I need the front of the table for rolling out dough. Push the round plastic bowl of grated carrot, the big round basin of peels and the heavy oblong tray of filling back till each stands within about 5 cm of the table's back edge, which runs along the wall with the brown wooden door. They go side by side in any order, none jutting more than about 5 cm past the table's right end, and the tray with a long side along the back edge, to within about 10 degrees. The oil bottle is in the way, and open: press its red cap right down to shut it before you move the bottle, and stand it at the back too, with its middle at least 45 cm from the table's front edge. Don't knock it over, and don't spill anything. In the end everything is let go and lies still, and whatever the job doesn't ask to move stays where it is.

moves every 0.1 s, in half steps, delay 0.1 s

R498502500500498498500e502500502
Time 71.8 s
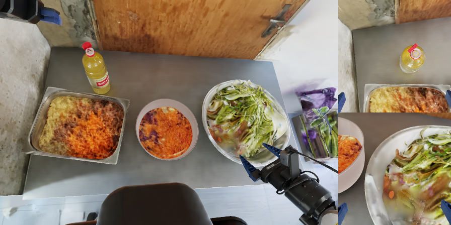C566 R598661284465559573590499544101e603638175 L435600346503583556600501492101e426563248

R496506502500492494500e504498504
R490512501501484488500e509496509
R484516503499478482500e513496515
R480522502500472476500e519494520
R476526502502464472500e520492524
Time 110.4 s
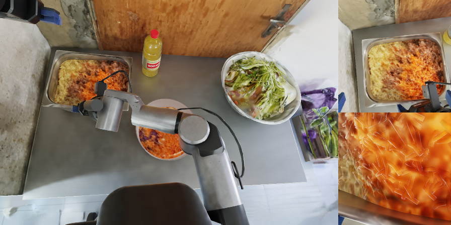C566 R444704331456584533589543511100e534627286 L435600346503583556600501492101e426563248

R509498539508500501500
R509498539508500501500
R509498539508500499500
R509498539508502499500
R509498539508502501500
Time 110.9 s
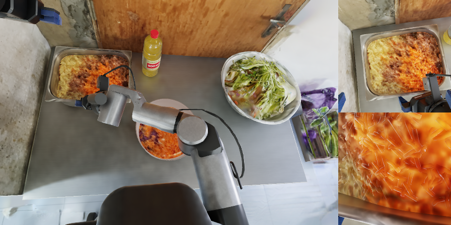C566 R446704339456582537589543513100e533628285 L435600346503583556600501492101e426563248

R509498539508502501500
R509498539508502499500
R509498539508502499500
R509496539508502501500
R509496539508502501500
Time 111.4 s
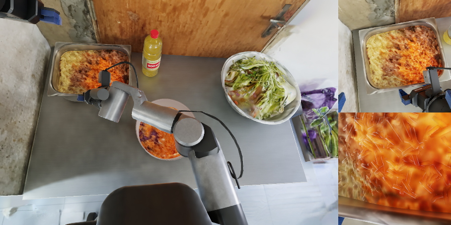C566 R447704346456580541590542515100e532629285 L435600346503583556600501492101e426563248

R509496537508502501500
R509474493506502500500
R508450448
R514438425498498496500
R522436423492502495500
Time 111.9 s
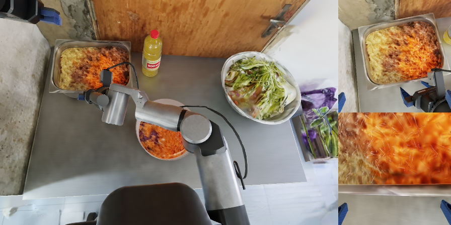C566 R449697340457579544590541514100e538623286 L435600346503583556600501492101e426563248

R541432433483508493500
R553430438475510490500
R560428447473512488500
R561428443471512488500
R561430443471512488500
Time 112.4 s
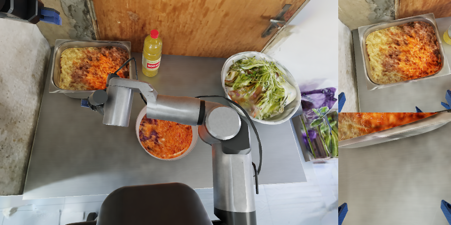C566 R463681323470591527594533496100e546610288 L435600346503583556600501492101e426563248

R561430445473512488500
R534456471485506493500
R506482494
hold
hold
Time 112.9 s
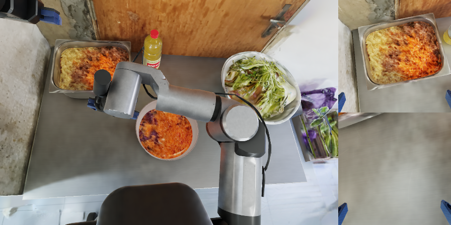C566 R471673316476596517596526487100e551603287 L435600346503583556600501492101e426563248

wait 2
R509500493e510498501
R532506476494504498500e528492498
R562514451486506495500e550484496
R594522427481508488500e569478491
R616526409479512484500e581476484
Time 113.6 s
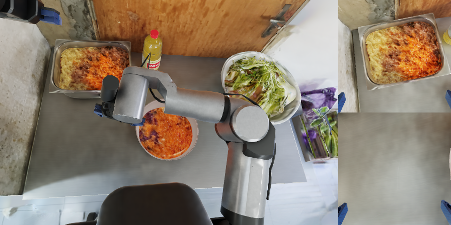C566 R482675306480598509596521481100e559601286 L435600346503583556600501492101e426563248

R627528394475514484500e586476479
R628526384473514484500e586478473
R617520389475514484500e574482472
R594514407479512486500e558486474
R559508442487508491500e535492483
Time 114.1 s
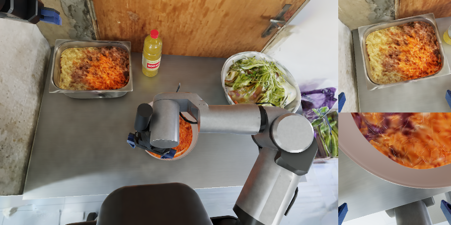C566 R511680278494599489594502467100e576596281 L435600346503583556600501492101e426563248

R524504478496504496500e513498493
R506502494
hold
hold
hold
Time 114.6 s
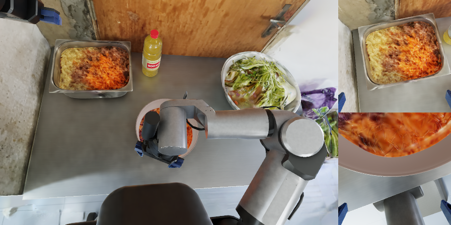C566 R514681275495599487594500465100e579596279 L435600346503583556600501492101e426563248

hold
R500512502
R500524502
R500532498
R502530496
R502530496
R502530500
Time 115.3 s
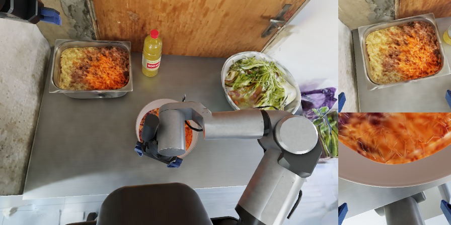C566 R513687276495599488594501465100e579598280 L435600346503583556600501492101e426563248

R502532500
R502528500
R507520509
R510514521
R512512527
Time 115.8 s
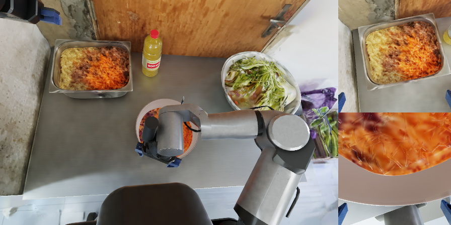C566 R514692278495599487594500466100e579601281 L435600346503583556600501492101e426563248

R510510523
R510506523504500498500
R512504527506500496500
R513502533506500496500
R511502533
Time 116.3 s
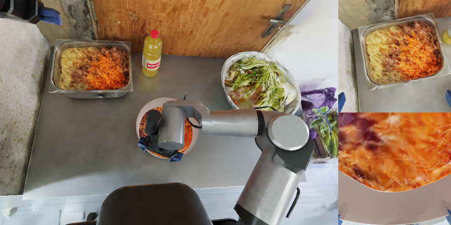C566 R517694284496599490594500466101e579602281 L435600346503583556600501492101e426563248

R512502531506500498500
R513502533506500496500
R515502533506500496500
R514502531506502496500
R514502529506500498500
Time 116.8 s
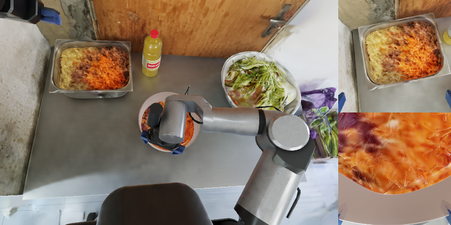C566 R519694291498600494594500466101e580602281 L435600346503583556600501492101e426563248

R515502533506500498500
R515502535506502496500
R514502531506502496500
R514502529506500496500
R514502531506500496500
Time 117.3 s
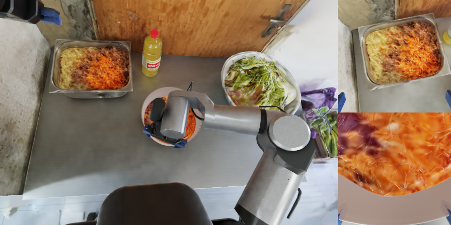C566 R521694297499600498594500466101e580602281 L435600346503583556600501492101e426563248

R515500535506500496500
R514500531
R512502531506500498500
R514502531506500498500
R514502531506500496500
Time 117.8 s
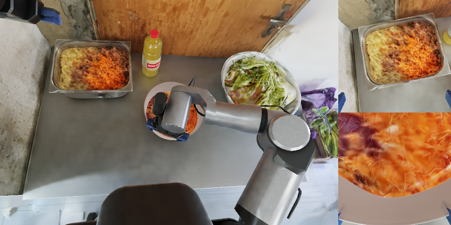C566 R524694304501600503594500466101e580602281 L435600346503583556600501492101e426563248

R514502531506502496500
R514502529506500496500
R514502531506500498500
R513502533506500498500
R514502531506500496500
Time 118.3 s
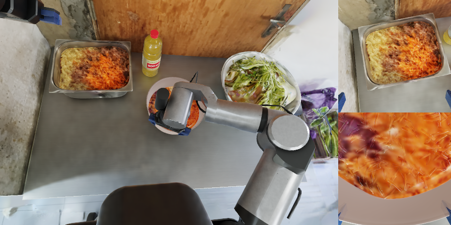C566 R526694311502600508594501466101e580602281 L435600346503583556600501492101e426563248

R514500531504502496500
R514500531504500496500
R516502531506500498500
R514502529506500498500
R514502529506500496500
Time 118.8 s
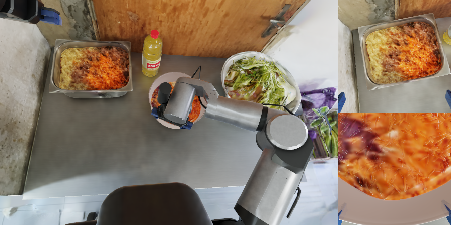C566 R529694318504599512594501466101e579602281 L435600346503583556600501492101e426563248

R516502531506500496500
R514502531504500496500
R514502531504502498500
R514502529506502498500
R514502529506500496500
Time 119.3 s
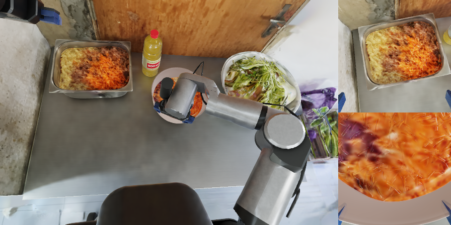C566 R531694325505599516594501466101e579603282 L435600346503583556600501492101e426563248

R516502531506500496500
R514502529506500496500
R514502529506500496500
R514502531
R513502533506500498500
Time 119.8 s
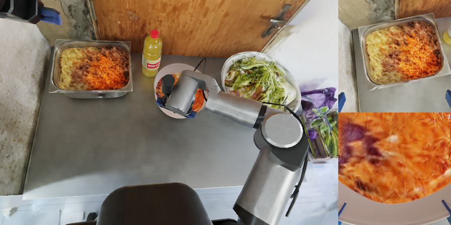C566 R534694332508598521594500466101e578603282 L435600346503583556600501492101e426563248

R514502529506502498500
R514502527504500496500
R516500529504500496500
R514502531506500496500
R514502529506500498500
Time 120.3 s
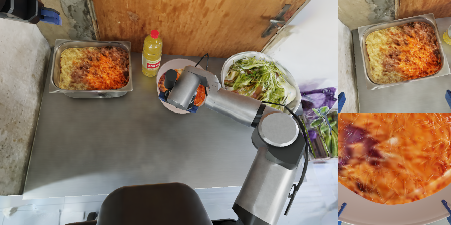C566 R537694339509596525594500466101e577604283 L435600346503583556600501492101e426563248

R514502529506500498500
R514502529506500496500
R516502531506500496500
R514502529
R514500529504500496500
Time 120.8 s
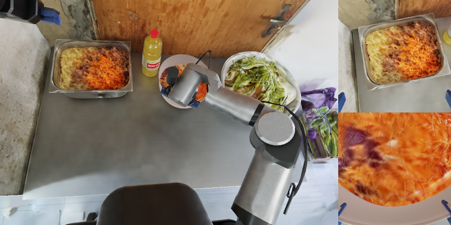C566 R539694346510595529594500466101e576605283 L435600346503583556600501492101e426563248

R514500531506502496500
R514500531506500496500
R514500529506500498500
R514502529506500498500
R514502531506500496500
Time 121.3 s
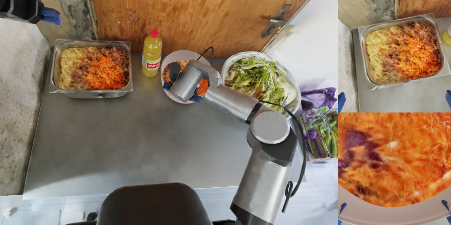C566 R541694352512594533594501466101e574607284 L435600346503583556600501492101e426563248

R514500531506500496500
R514500529
R514500529506500496500e496516504
R514500529506500496500
R512502529506500498500
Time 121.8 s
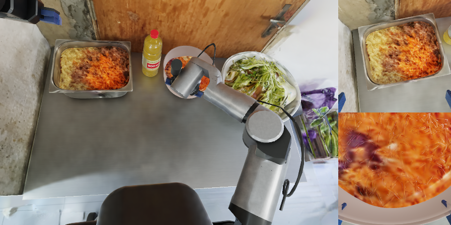C566 R544694359514592538594500466101e573609285 L435600346503583556600501492101e426563248

R510500529
R500478500
R490456473
R483442463
R483442461
